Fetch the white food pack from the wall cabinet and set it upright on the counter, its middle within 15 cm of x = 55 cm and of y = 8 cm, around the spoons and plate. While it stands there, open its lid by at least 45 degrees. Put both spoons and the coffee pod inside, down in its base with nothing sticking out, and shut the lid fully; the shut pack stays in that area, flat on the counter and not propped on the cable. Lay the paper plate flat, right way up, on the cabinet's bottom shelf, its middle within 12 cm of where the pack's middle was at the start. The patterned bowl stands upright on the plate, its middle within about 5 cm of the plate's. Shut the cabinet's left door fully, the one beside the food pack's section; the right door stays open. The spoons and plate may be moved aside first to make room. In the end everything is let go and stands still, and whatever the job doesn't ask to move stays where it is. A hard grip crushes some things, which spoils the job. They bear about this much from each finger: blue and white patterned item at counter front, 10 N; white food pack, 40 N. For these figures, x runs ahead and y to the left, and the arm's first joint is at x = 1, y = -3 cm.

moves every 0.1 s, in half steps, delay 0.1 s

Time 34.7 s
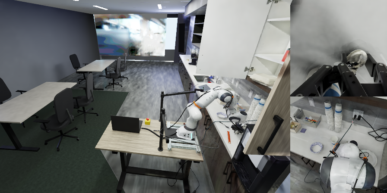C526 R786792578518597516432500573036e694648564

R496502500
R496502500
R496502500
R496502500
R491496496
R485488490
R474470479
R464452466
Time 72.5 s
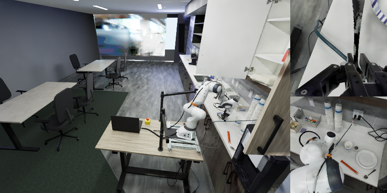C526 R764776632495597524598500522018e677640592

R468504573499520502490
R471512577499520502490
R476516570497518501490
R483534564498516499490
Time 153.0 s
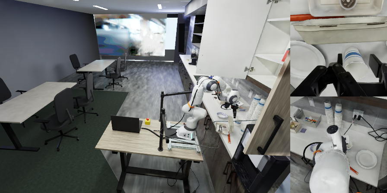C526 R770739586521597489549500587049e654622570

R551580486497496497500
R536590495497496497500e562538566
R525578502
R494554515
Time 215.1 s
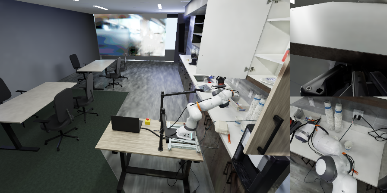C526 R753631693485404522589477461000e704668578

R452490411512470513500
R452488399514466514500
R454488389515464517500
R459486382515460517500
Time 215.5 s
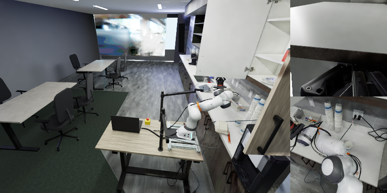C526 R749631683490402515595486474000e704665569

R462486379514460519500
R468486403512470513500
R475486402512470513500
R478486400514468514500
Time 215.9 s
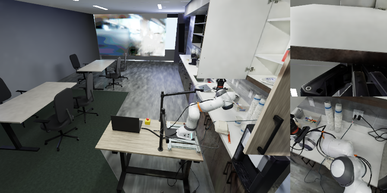C526 R746631669496401509599495489000e703663559

R481484413512470513500
R486482406513468512500
R490482397516464509500
R492480406515468506500
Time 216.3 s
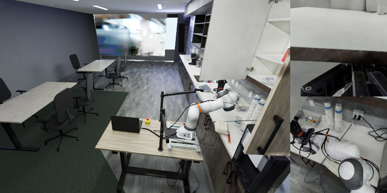C526 R746632658503400506600503505000e702662550

R499480396517466505500
R504480387520462504500
R504480398520466504500
R513480393522466505500
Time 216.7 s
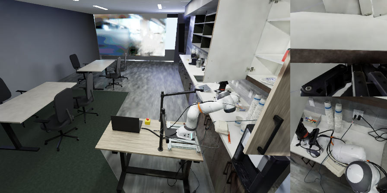C526 R747631647505400503597506522000e700661542

R520480387525462503500e487510441
R519480400523466503500e489512448
R527480395525466503500
R534480389526462504500
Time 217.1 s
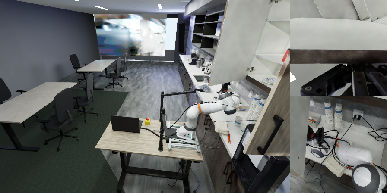C526 R750631636507400499592506538000e698661535

R533480401525466503500
R542482396526466506500
R550482393526464506500
R548482403524468505500
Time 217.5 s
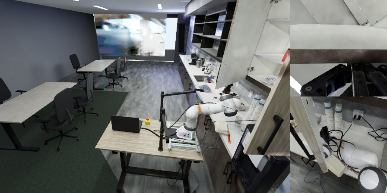C526 R754631626510401494584506555000e696663529

R557482400521468506500
R565482399520466508500
R557484413517472507500
R565484414516472509500
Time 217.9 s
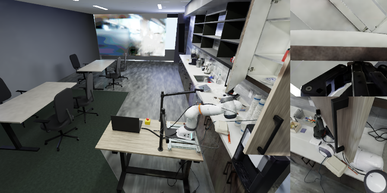C526 R762631616515401491573505568000e695665523

R569484414513470510500
R557484428512476507500
R565482429511476509500
R572482428511474509500
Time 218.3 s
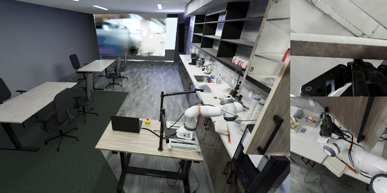C526 R769631608520402491565507576000e692667518

R580480431510472508500
R587480429510472508500
R588480432510474508500
R588480436510478508500
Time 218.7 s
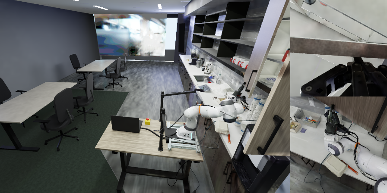C526 R777631602526404494553509584000e690668514

R583480443510480508500
R579480450508480507500
R570478455509482506500
R564478459507484503500
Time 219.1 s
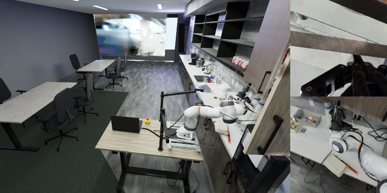C526 R789632597533406497542511590000e689669512

R558476463507486503500
R552476467507488503500
R540476471506492500500
R535476473507494499500
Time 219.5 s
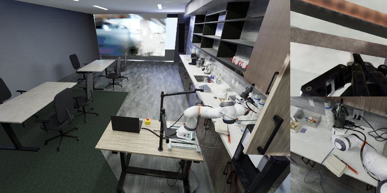C526 R795632595536407499536512593000e689669512

R532476474507496499500
R531476478507496499500
R532476479505498498500
R535476477506498496500
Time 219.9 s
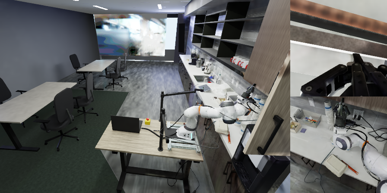C526 R797632594537407500533512594000e689670512

R537476478506500496500
R534476479506500496500
R529478482506502496500
R526480483506502496500
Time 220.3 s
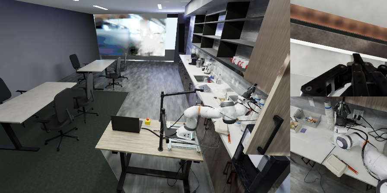C526 R799631593537407500532512594000e689670512

R526480483506502496500
R526480483506502496500
R526480483506502496500
R526480483506502496500
R526480483506502496500
R526480483506502496500
R526480483506502496500
R526480483506502496500
R526480483506502496500
R526480483506502496500
R526480483506502496500
R513480484506502496500
R499480487506502496500
R474480490506502496500
R447478494506502496500
R424474495506502496522
R411470492506504496522
R428472486506506496520
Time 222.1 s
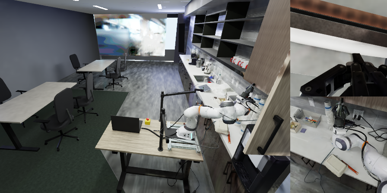C526 R793631595537407500530512595012e687669510

R432470486504506495540
R440466484504506495534
R441464487505506493532
R452464485505508493523
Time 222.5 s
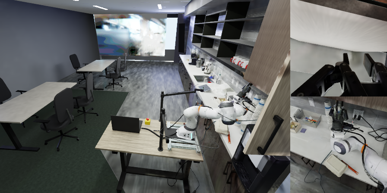C526 R785631596538408500529512595041e684669507

R457464485505508493540
R461466484505508493537
R461464484505506493533
R464464483503506493527
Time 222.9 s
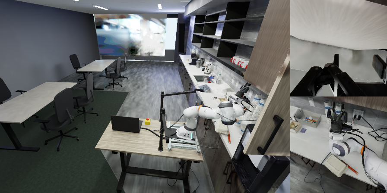C526 R781630597538408499530512595069e682668506

R464464483503506493518
R464464481503508493509
R464464483503508493500
R470464484503508493500
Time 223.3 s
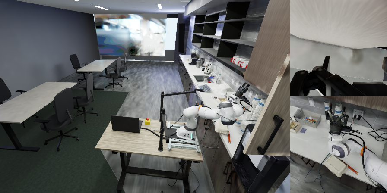C526 R779629597538408500530512595087e680668505

R475466481505506493500
R480466481505506493500
R482466480503506493500
R484466481504506491500
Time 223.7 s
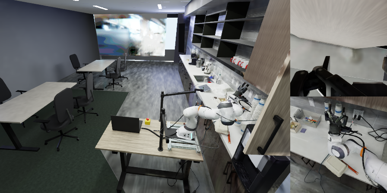C526 R777629597539408500529512595087e680667504

R484466481504508491500
R487470484503506493500
R490480492502504494500
R495490496
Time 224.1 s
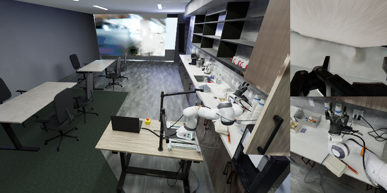C526 R776625595536407497532509594087e679667504

hold
hold
hold
hold
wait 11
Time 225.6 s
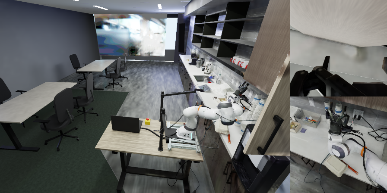C526 R775625595535407496533509594087e679667504

hold
hold
hold
hold
hold
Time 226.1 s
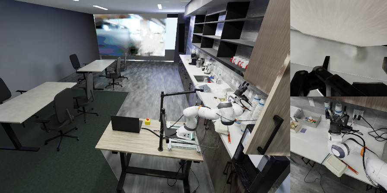C526 R775625595535406496533509594087e679667504

done
